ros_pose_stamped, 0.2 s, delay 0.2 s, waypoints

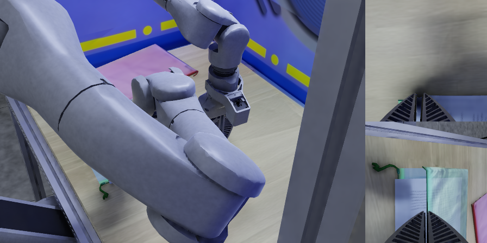R 239 32 90, 0 59 -81, 0 81 59, 2. L 478 18 23, 5 11 -99, -100 3 -4, 8. Camera -5 -750 788, 35 71 -61, 90 -44 0
right_pose: {position: {x: 0.2391, y: 0.0324, z: 0.0899}, orientation: {x: 0.002, y: -0.952, z: -0.308, w: 0.001}}
right_gripper: {position: 0.0022}
left_pose: {position: {x: 0.4782, y: 0.0182, z: 0.0230}, orientation: {x: -0.698, y: 0.714, z: 0.023, w: 0.055}}
left_gripper: {position: 0.0079}

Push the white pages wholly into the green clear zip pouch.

right_pose: {position: {x: 0.2398, y: 0.0320, z: 0.0895}, orientation: {x: 0.003, y: -0.951, z: -0.308, w: 0.001}}
right_gripper: {position: 0.0000}
left_pose: {position: {x: 0.4790, y: 0.0334, z: 0.0230}, orientation: {x: -0.693, y: 0.712, z: 0.060, w: 0.096}}
left_gripper: {position: 0.0000}
